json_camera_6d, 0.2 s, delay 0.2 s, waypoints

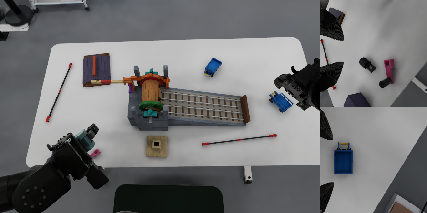R 476 -37 820, 30 18 94, 59 74 -33, 79. L -269 92 789, -19 -17 97, -82 57 -7, 43. Camera 860, -4 -39 -92
{"right": {"position": [0.476, -0.037, 0.820], "rotation": [0.748, -0.654, -0.116, 0.592, 0.735, -0.331], "gripper": 0.079}, "left": {"position": [-0.269, 0.092, 0.789], "rotation": [0.538, 0.807, 0.245, -0.821, 0.567, -0.066], "gripper": 0.043}}

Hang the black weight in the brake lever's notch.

{"right": {"position": [0.481, -0.034, 0.830], "rotation": [0.749, -0.651, -0.121, 0.587, 0.737, -0.335], "gripper": 0.080}, "left": {"position": [-0.280, 0.130, 0.802], "rotation": [0.348, 0.876, 0.334, -0.921, 0.385, -0.050], "gripper": 0.044}}
